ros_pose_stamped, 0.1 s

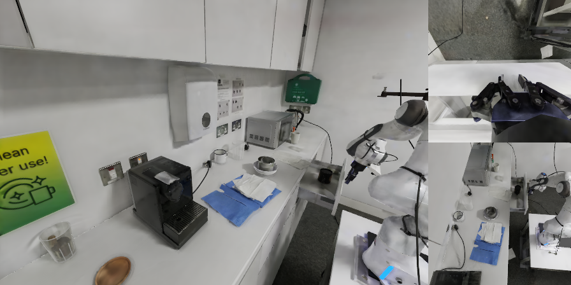R 168 -570 -88, 24 0 -97, -1 100 0, 44. Camera 228 786 590, 60 -72 -36, -77 -64 -1
pose: {position: {x: 0.1676, y: -0.5700, z: -0.0883}, orientation: {x: -0.003, y: 0.993, z: 0.000, w: 0.121}}
gripper: {position: 0.0443}

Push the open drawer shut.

pose: {position: {x: 0.1844, y: -0.5704, z: -0.0872}, orientation: {x: -0.005, y: 0.993, z: -0.001, w: 0.118}}
gripper: {position: 0.0438}
